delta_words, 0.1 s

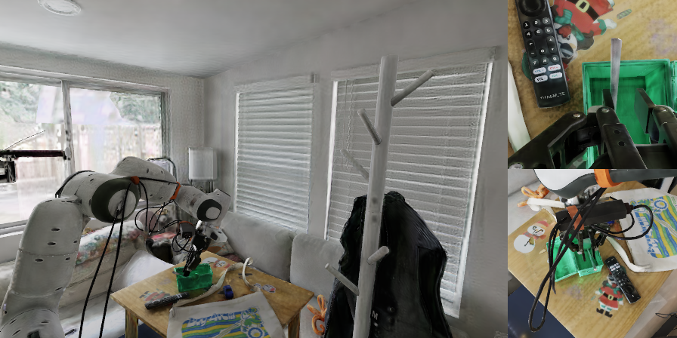R -251 553 1026, -41 90 -15, -33 1 94, 24. Camera 618, 0 13 99, 100 -3 0

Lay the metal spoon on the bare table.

R left 7 down 12 near 6 tipaway 1 tipright 1 open 1
